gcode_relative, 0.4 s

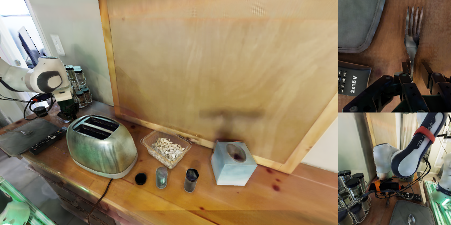R 427 189 16, -1 1 -100, 95 33 0, 25. Camera 86 -565 546, 75 34 -57, 45 -89 5

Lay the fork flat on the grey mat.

G91 G1 X0.0 Y0.3 Z0.6 A0.0 B0.2 C-0.3 S24.9
